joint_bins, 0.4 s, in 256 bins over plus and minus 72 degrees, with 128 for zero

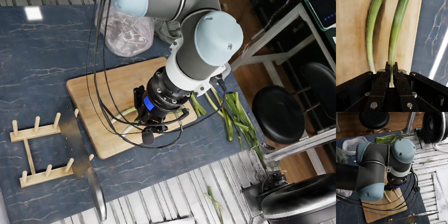R joints -15 -73 90 -105 -90 -113, 601 -55 72, 0 0 -100, 99 16 0, 7. Camera 788 -391 762, -23 51 -83, 39 83 40

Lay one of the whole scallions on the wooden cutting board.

128 128 130 126 128 128 0
